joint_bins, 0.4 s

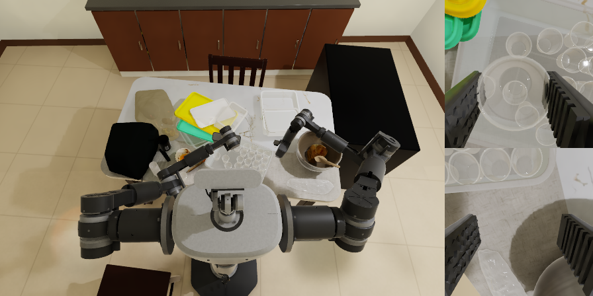R joints -34 53 24 -90 64 87 -13, 492 -318 151, 4 7 -100, 87 -49 0, 57. L joints -118 -114 150 -72 1 95 -52, 541 -23 160, 29 -5 -96, -18 -98 0, 41. Camera -179 15 1399, 49 -1 -87, -2 -100 0

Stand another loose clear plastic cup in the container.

128 128 128 128 128 128 128 182 125 129 137 142 122 114 120 121
